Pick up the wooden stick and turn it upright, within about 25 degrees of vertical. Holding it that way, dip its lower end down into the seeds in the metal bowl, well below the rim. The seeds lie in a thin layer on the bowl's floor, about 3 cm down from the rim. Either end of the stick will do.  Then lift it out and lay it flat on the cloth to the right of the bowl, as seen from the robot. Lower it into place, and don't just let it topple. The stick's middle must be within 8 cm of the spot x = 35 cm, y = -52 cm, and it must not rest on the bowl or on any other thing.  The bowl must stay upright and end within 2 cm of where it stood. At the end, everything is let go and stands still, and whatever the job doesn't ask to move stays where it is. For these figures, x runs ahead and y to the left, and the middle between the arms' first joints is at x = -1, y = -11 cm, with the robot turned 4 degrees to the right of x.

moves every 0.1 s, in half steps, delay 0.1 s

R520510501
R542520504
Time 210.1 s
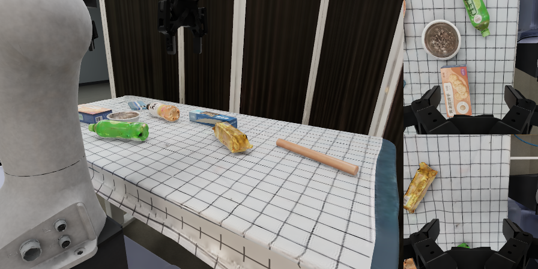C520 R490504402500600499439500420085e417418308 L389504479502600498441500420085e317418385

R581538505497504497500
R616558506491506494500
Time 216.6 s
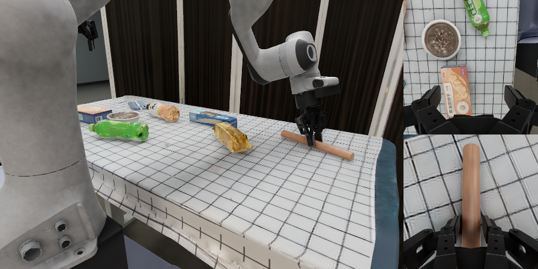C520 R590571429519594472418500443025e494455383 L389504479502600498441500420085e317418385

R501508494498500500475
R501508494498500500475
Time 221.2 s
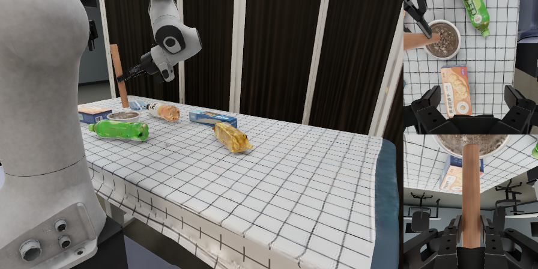C520 R420530489411543513485500401025e465431385 L389504479502600498441500420085e317418385

R485500492
R485492492
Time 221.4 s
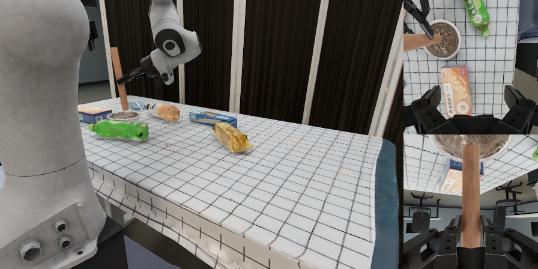C520 R420531489410542514485499401025e465432385 L389504479502600498441500420085e317418385

R485490492
R485490492
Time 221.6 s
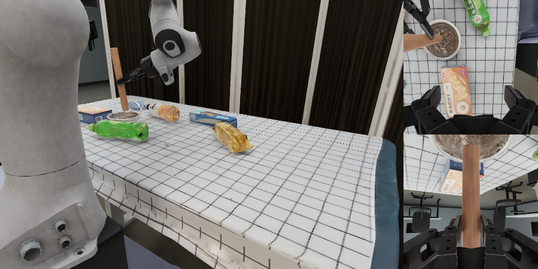C520 R420531489410542514485500401025e465432385 L389504479502600498441500420085e317418385

R485490492
R488490491
R492492490
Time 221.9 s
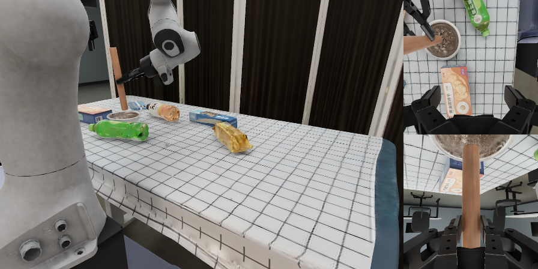C520 R418530489410542513485500401025e465432385 L389504479502600498441500420085e317418385

R498494489
R505496489
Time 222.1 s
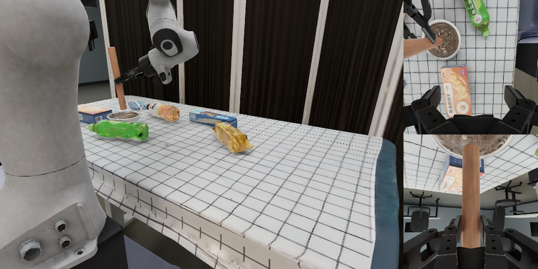C520 R418530489410542513486500401025e465432385 L389504479502600498441500420085e317418385

R505496489
R504498491
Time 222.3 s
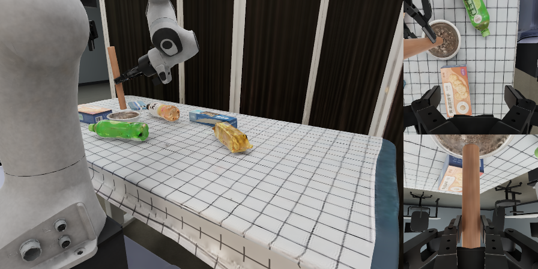C520 R418530489411543513485500401025e465431385 L389504479502600498441500420085e317418385

R501498494
hold
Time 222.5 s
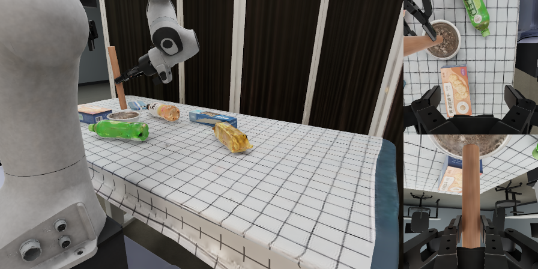C520 R419530488411543513485500401025e465431384 L389504479502600498441500420085e317418385

hold
hold
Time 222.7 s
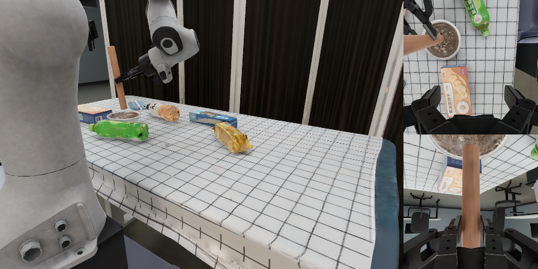C520 R418529488411543513485500401025e465431384 L389504479502600498441500420085e317418385

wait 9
R499510504
R501518504
R499532504
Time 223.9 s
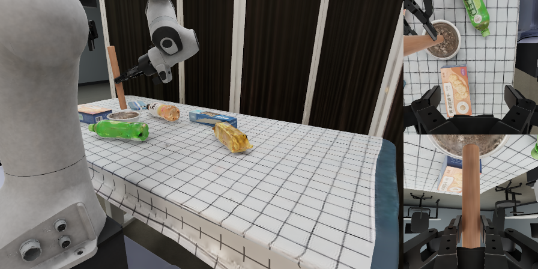C520 R418530488411543514485500401025e465431384 L389504479502600498441500420085e317418385

R499546504
R497560503
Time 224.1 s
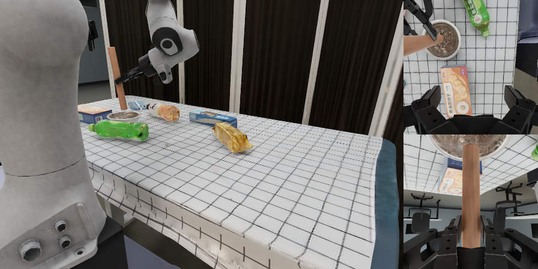C520 R419531488411543514484500401025e465431385 L389504479502600498441500420085e317418385

R497568503
R497566503
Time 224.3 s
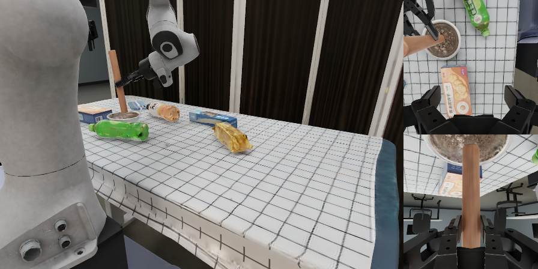C520 R419536488411543514484499401025e467434386 L389504479502600498441500420085e317418385

R497558505
R499546506
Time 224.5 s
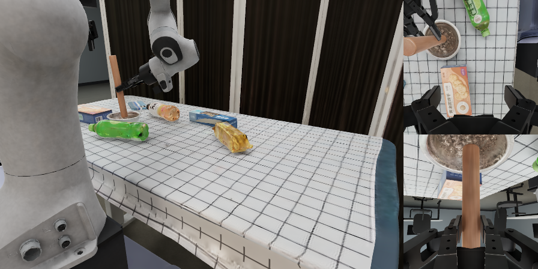C520 R418540487411543514484499401025e468435387 L389504479502600498441500420085e317418385

R498536508
R500528510
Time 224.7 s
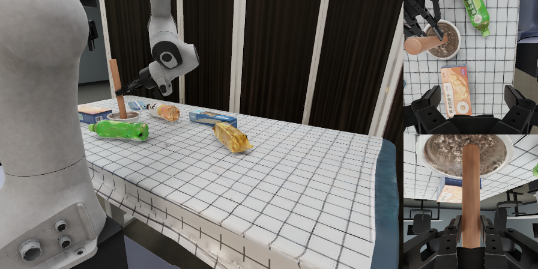C520 R418542487411542514484499401025e468436388 L389504479502600498441500420085e317418385

R500526510
R502524509503494497490
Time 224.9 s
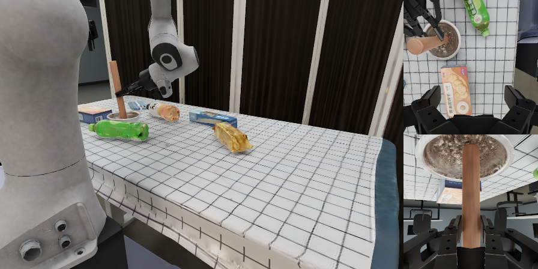C520 R418543487411542514483499401025e469437389 L389504479502600498441500420085e317418385

R502522509503494497490
R502520509
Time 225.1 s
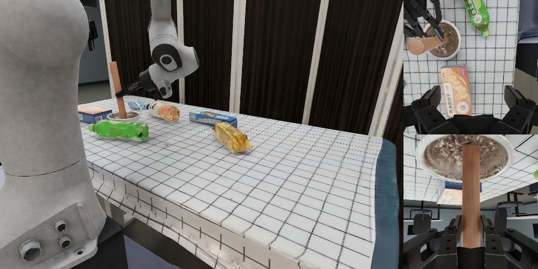C520 R418544488411542514484499401025e469437389 L389504479502600498441500420085e317418385

R502518507
R502518507
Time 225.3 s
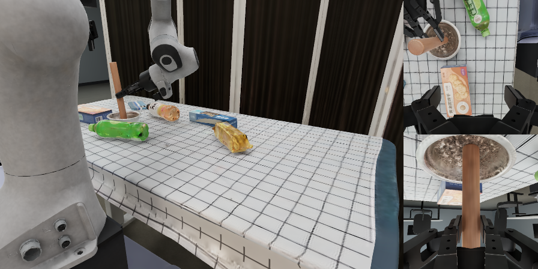C520 R418544488411542514484499401025e469438390 L389504479502600498441500420085e317418385

R503516505
R503516505
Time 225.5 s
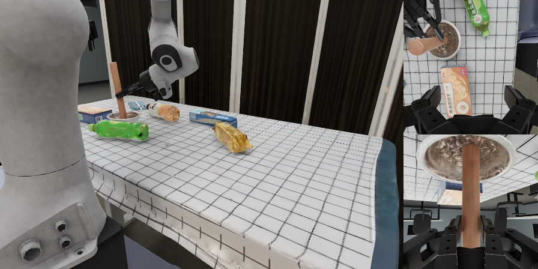C520 R418544488411543515484499401025e469438390 L389504479502600498441500420085e317418385

R501514504
R500512500
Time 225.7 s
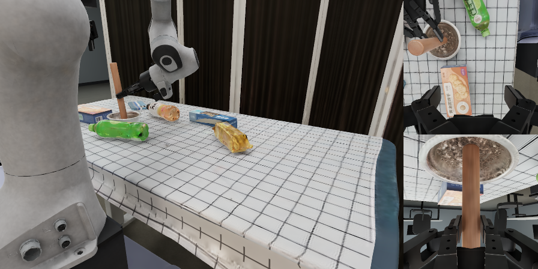C520 R418544489411543514484500401025e468438390 L389504479502600498441500420085e317418385

R501512496
R503512495
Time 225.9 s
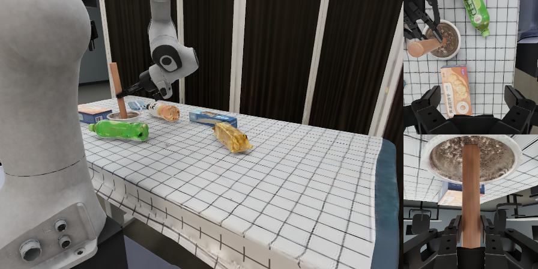C520 R418544489411543514485500401025e468438391 L389504479502600498441500420085e317418385

R503512495
R503510495
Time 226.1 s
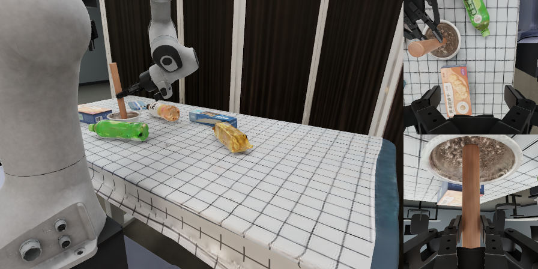C520 R418545489411543513486501401025e468439391 L389504479502600498441500420085e317418385

R503510495
R501510494
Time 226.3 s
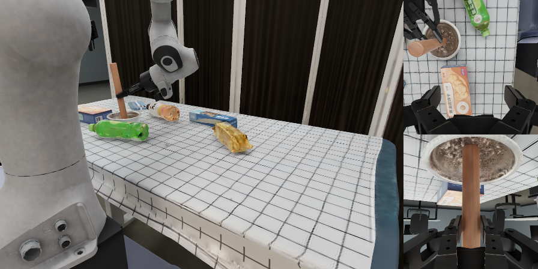C520 R418544489411543513486501401025e468439391 L389504479502600498441500420085e317418385

R501510494
R501510494
R504484493
R506456491
R510406486
R515358481
R542328453491506486490
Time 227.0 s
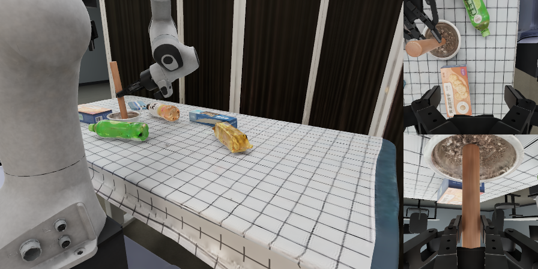C520 R418540490410542512487502401025e467436389 L389504479502600498441500420085e317418385

R569318426485512470490
R597368390477518451490
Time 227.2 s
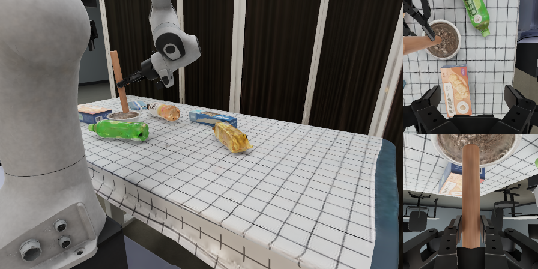C520 R422527489412546512487501401025e464430383 L389504479502600498441500420085e317418385

R613422359472522438490
R617476341468524430490
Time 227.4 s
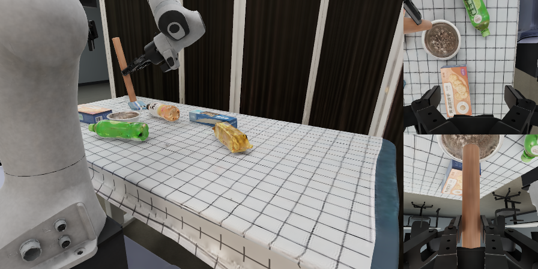C520 R434518481423562512482497402025e457421372 L389504479502600498441500420085e317418385

R618508337468526428490
R616524345470528429490
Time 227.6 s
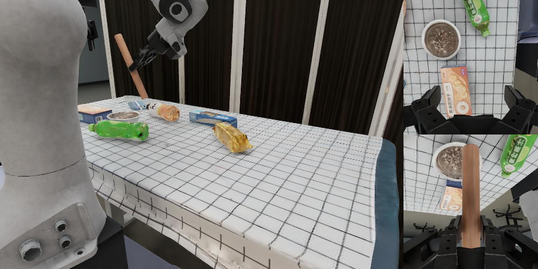C520 R441519473432573510479494402025e452417366 L389504479502600498441500420085e317418385

R617528349472528429490
R618526352472528429490
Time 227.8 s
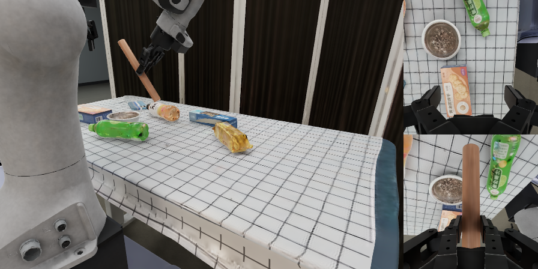C520 R450521464447584507473492404025e447414359 L389504479502600498441500420085e317418385

R620524354474528428490
R620522354474530428490
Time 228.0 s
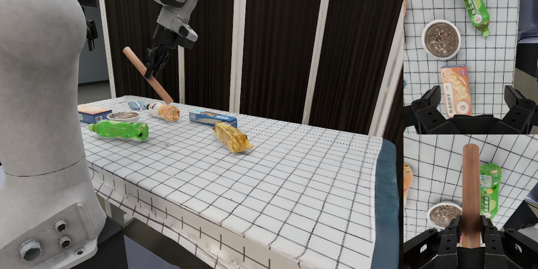C520 R460524455463593503468490406025e443412354 L389504479502600498441500420085e317418385

R620522354477530426490
R620522352477530426490
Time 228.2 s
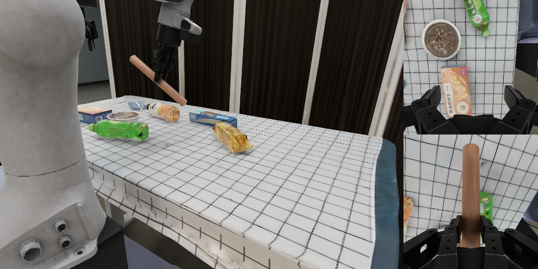C520 R472526444485599496460491409025e438411348 L389504479502600498441500420085e317418385

R620522352477528426490
R621522348478526429490
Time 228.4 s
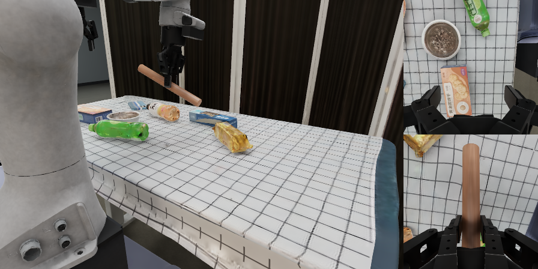C520 R479528438499600491455492411025e436411346 L389504479502600498441500420085e317418385

R626524347482526432490
R631526343488522450490
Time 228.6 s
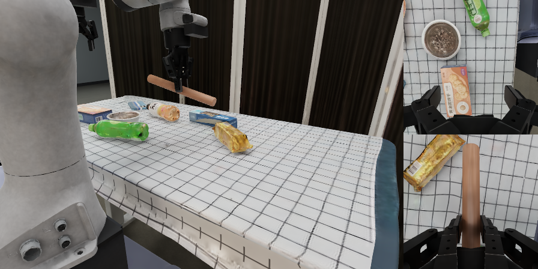C520 R489530429515598485451494413025e433410344 L389504479502600498441500420085e317418385

R634528337493518468490
R637532336498514481490
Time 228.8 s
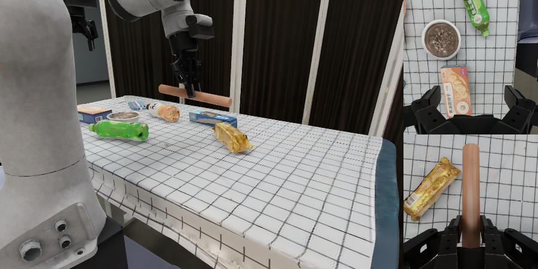C520 R502533416525595481447497415025e432410343 L389504479502600498441500420085e317418385

R639536334501510488490
R623568351502506492490
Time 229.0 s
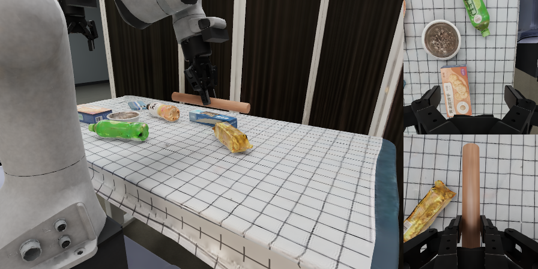C520 R513535405527594481446498416025e433410343 L389504479502600498441500420085e317418385

R603600366501506494490
R562628408
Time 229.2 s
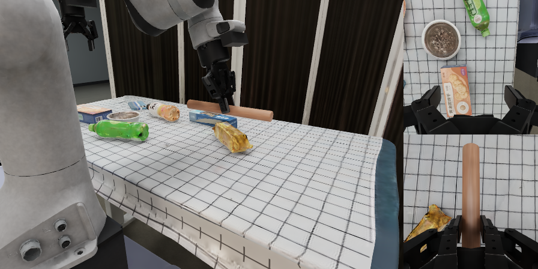C520 R521539398530593481446500416025e437410343 L389504479502600498441500420085e317418385

R528644445503506503490
R502634476505508505490
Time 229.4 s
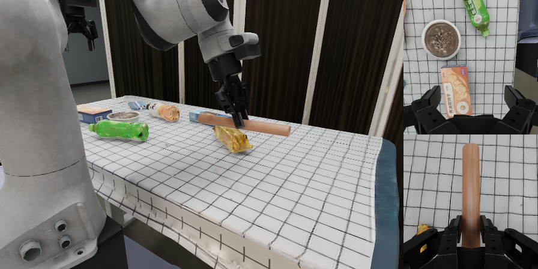C520 R525548391531593480447499415025e445411346 L389504479502600498441500420085e317418385

R491614494505508505490
R496582501505510503490
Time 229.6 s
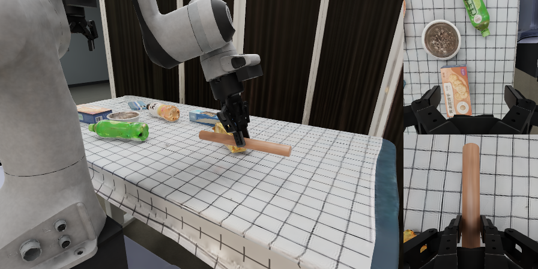C520 R524558390529594480447498415025e455413349 L389504479502600498441500420085e317418385

R501556502506510501490
R504538501506510499490
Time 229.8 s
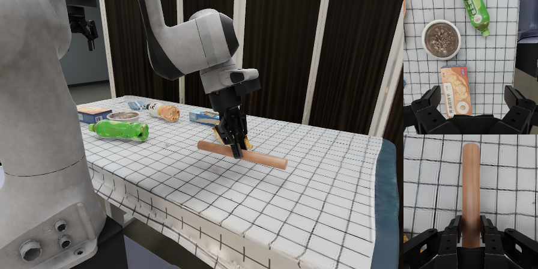C520 R524564391528594480447498415025e462415350 L389504479502600498441500420085e317418385

R503530497504508499490
R499524496504508499490
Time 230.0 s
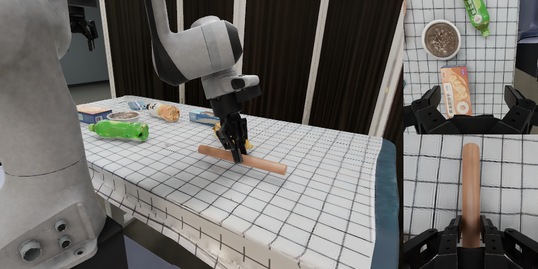C520 R525567391528594480447498415025e465416351 L389504479502600498441500420085e317418385

R497522495504508499490
R497518495504510499490
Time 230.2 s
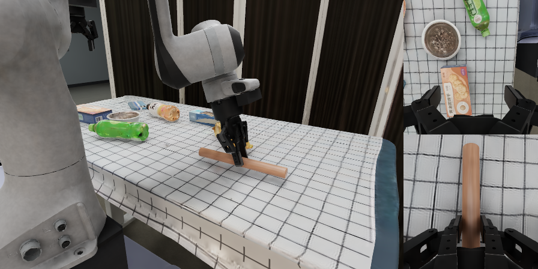C520 R525568391528594480447497415025e467417352 L389504479502600498441500420085e317418385

R497514497505510497490
R497512497507508498490
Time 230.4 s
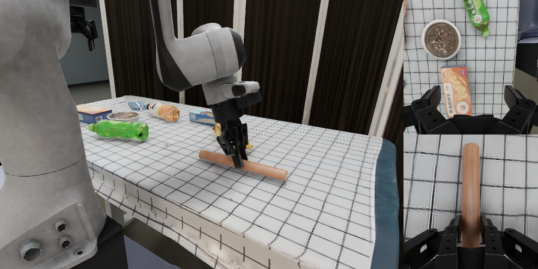C520 R525570391528594480447497415025e469418352 L389504479502600498441500420085e317418385

R494510499506508499490
R492506498504508499490
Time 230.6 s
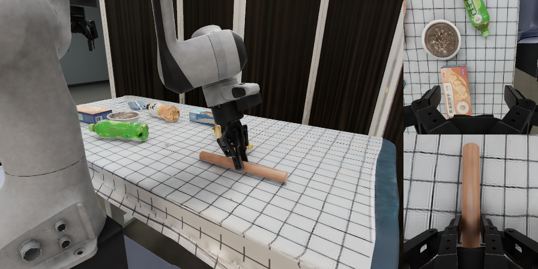C520 R525571391528594480447498415025e470418352 L389504479502600498441500420085e317418385

R492502498504508499490
R492502498504508499490
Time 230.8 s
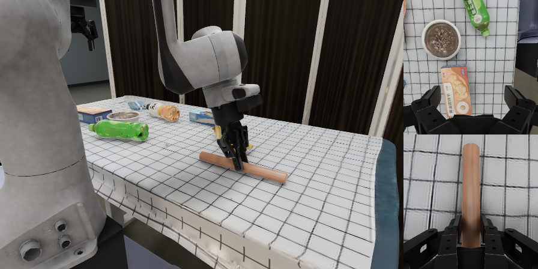C520 R525571391528594480447498415025e470418352 L389504479502600498441500420085e317418385

R492502498504508499490
R492502498504508499490
R492502498504508499490
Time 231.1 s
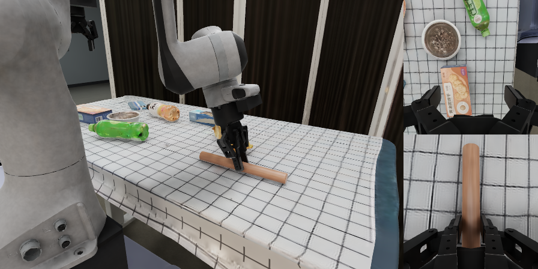C520 R525571391528594480446499416025e470418352 L389504479502600498441500420085e317418385

R493502496
R493502496
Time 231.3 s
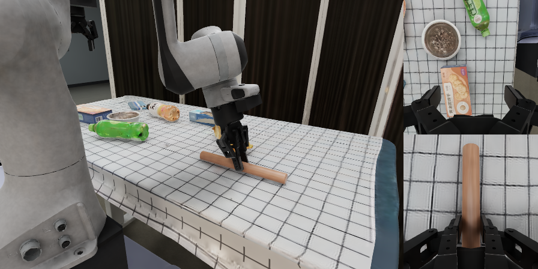C520 R525571391528594481444500417025e470418352 L389504479502600498441500420085e317418385

R493502496
R493502494
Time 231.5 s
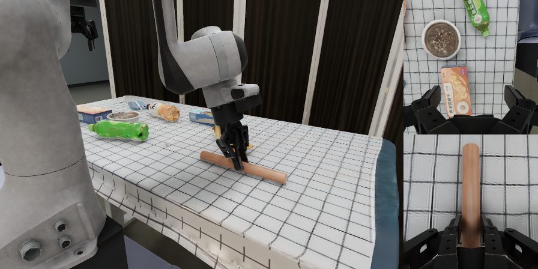C520 R525571391529594481444500417025e470418352 L389504479502600498441500420085e317418385

R493500494500500502518
R493500494500500502518
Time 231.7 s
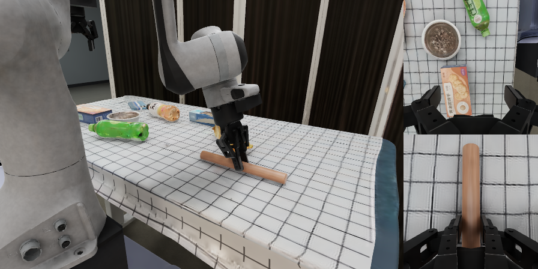C520 R525571391528594481444500417025e470418352 L389504479502600498441500420085e317418385

R493498494500500502518
R495494495500500502510
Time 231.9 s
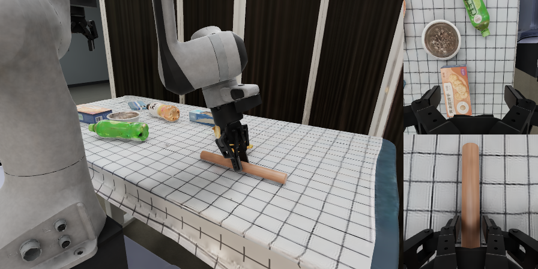C520 R524571391528594481444500417043e470418352 L389504479502600498441500420085e317418385

R499482496
R503470497
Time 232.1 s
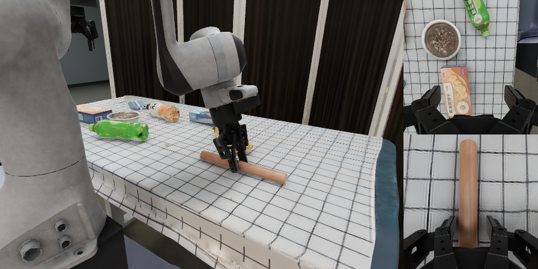C520 R524571391528594481444500417042e470418352 L389504479502600498441500420085e317418385

R505442497
R505414495
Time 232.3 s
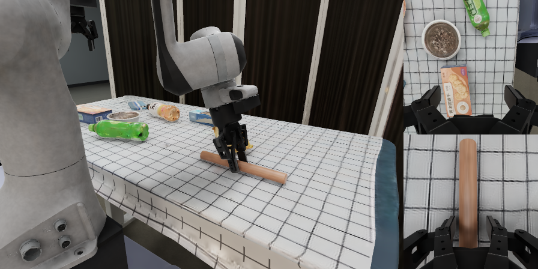C520 R524570391526595482443500418042e469417352 L389504479502600498441500420085e317418385

R503380495
R500356492497496495500
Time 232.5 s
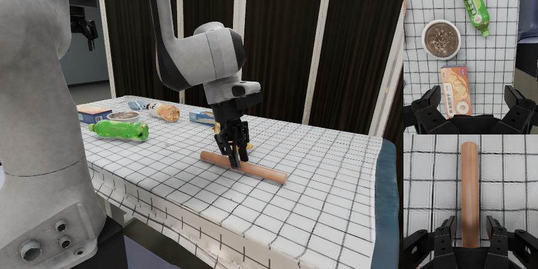C520 R525566392525595483443500418042e464416351 L389504479502600498441500420085e317418385

R496358485496496493517
R491368479494496492517
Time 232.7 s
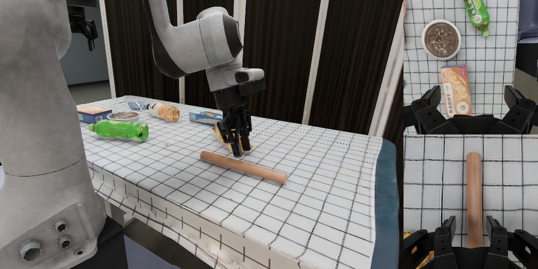C520 R526557393525595483443501418043e456413349 L389504479502600498441500420085e317418385

R486400480493498494540
R481430485494498499529
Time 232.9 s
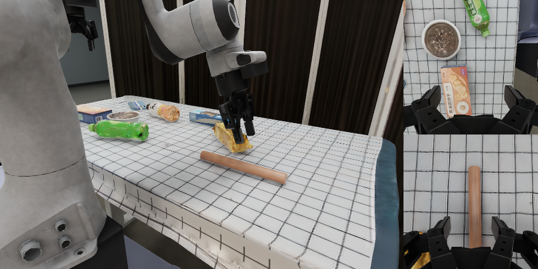C520 R527549392528594483443502418061e447411346 L389504479502600498441500420085e317418385

R480458491496498501524
R481478493497496503511
